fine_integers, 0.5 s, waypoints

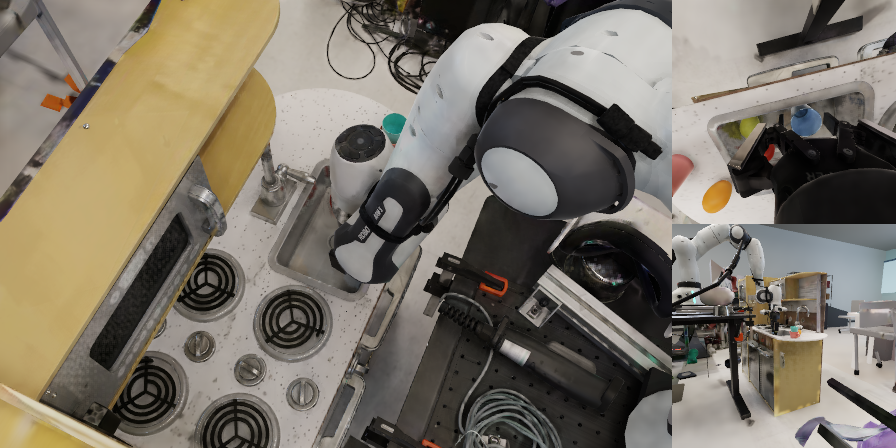R 519 -150 -11, -5 2 -100, 14 99 1, 69. Camera 346 291 1045, 20 -40 -89, -89 -45 0
51916,-14969,-1120,-2196,-30846,-214,6949

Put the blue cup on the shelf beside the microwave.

51995,-14687,-1198,-2389,-30828,-199,6921
